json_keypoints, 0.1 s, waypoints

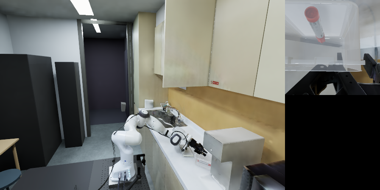R 696 -91 69, 59 -65 -48, 74 67 0, 39. Camera -98 -1107 863, 20 96 -21, 98 -21 0
{"arm": {"points": [625.4, -13.2, 126.5, 673.8, -111.2, 68.8, 718.0, -71.6, 69.0]}}

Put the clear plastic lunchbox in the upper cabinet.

{"arm": {"points": [625.0, -12.4, 124.7, 678.2, -107.4, 69.0, 713.5, -75.7, 68.8]}}
